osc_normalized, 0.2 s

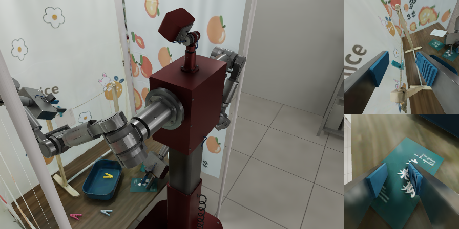R 209 62 18, 17 63 -76, 97 -26 0, 36. L 541 228 493, 17 -79 -59, -90 12 -41, 46. Camera -437 756 1142, 46 -68 -58, -83 -56 0

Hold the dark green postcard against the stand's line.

[-0.028, -0.016, -0.007, -0.015, 0.003, 0.031, 0.02, 0.000, 0.000, 0.000, 0.000, 0.000, 0.000, -0.25]
